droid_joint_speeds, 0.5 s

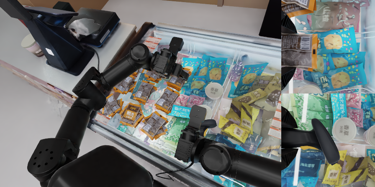R joints -86 -42 101 -138 -144 -3 -83, 333 -56 24, 34 3 -94, 10 -99 0, 40. L joints -74 30 -64 -70 135 56 76, 588 147 31, 34 -1 -94, -2 -100 0, 66. Camera 145 -164 820, 30 47 -83, 48 -82 -30

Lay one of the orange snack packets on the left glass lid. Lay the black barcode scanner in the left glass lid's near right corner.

[-0.21, -0.31, -0.02, -0.15, -0.19, 0.18, 0.07, 0.77, -0.15, -0.21, -0.11, 0.08, 0.15, -0.10, 0.12, 0.37]
